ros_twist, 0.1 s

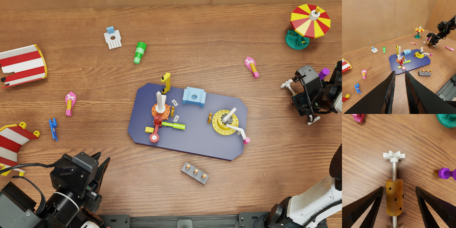R 376 -389 29, 39 3 -92, 44 -88 15, 65. L 142 181 282, 79 -46 -41, -50 -86 -1, 21. Camera 30 36 886, 33 -1 -94, -2 -100 0

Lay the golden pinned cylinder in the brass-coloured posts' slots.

right_twist: {linear: {x: 0.007, y: -0.004, z: 0.007}, angular: {x: 0.01, y: -0.03, z: 0.00}}
right_gripper: {position: 0.066}
left_twist: {linear: {x: 0.000, y: 0.000, z: 0.000}, angular: {x: 0.00, y: 0.00, z: 0.00}}
left_gripper: {position: 0.022}
